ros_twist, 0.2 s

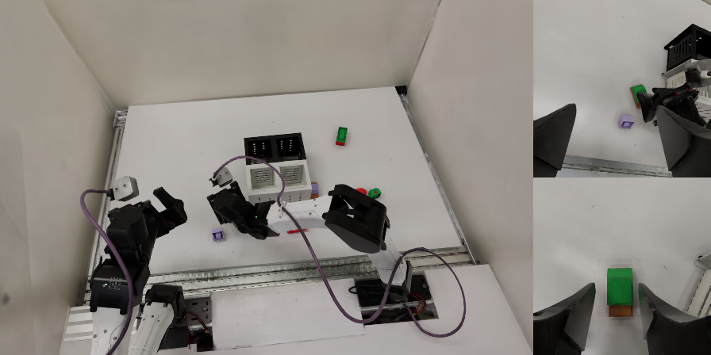R 295 152 70, 76 42 -50, 48 -88 0, 45. L 199 283 252, 91 1 -41, 16 -92 34, 86. Camera -184 49 966, 53 -3 -85, -10 -100 -2

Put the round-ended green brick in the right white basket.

right_twist: {linear: {x: 0.001, y: -0.002, z: -0.003}, angular: {x: 0.00, y: 0.00, z: 0.00}}
right_gripper: {position: 0.045}
left_twist: {linear: {x: 0.000, y: 0.000, z: 0.000}, angular: {x: 0.00, y: 0.00, z: 0.00}}
left_gripper: {position: 0.086}
